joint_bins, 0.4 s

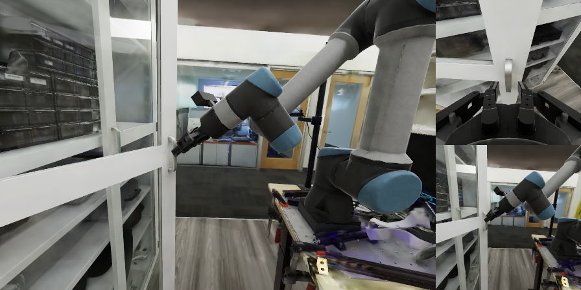R joints -175 -89 137 -186 -108 15, 503 100 1, 73 -24 -64, -32 -95 0, 36. Camera 381 585 121, 4 -98 -20, -100 -5 6

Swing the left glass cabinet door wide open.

81 86 147 140 205 65 108
